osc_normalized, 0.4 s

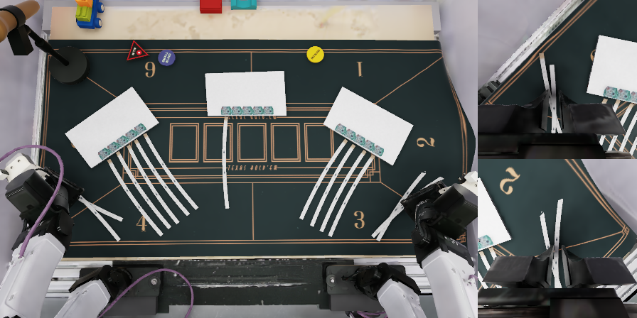R 198 -455 21, 40 -51 -76, -79 -61 -1, 20. L 235 457 21, 43 46 -77, 73 -68 0, 20. Camera 209 17 813, 12 -1 -99, -1 -100 1

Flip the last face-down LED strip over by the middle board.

[0.000, 0.000, 0.000, 0.000, -0.001, 0.004, 0.60, -0.001, 0.002, -0.004, -0.011, 0.001, 0.003, 0.60]
